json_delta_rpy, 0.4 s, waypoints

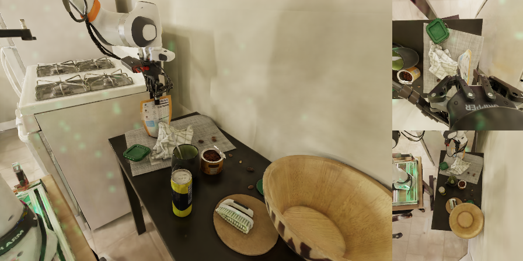R 540 238 185, -2 1 -100, 20 98 0, 44. Camera 131 -425 522, 60 60 -54, 72 -70 2

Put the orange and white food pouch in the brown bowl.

{"arm": {"position": {"x": 8.5, "y": -0.3, "z": -10.9}, "rotation": {"roll": -0.5, "pitch": -0.9, "yaw": 0.2}}}
